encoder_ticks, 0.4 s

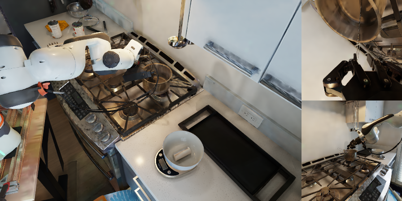R joints -40 53 64 -113 7 183 -94, 729 260 214, 52 65 -56, -85 34 -40, 36. Camera 556 -677 940, 15 65 -74, 98 -21 1
1592,2647,2778,763,2128,4132,982,36

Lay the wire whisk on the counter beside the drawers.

1606,2651,2767,776,2127,4133,982,36
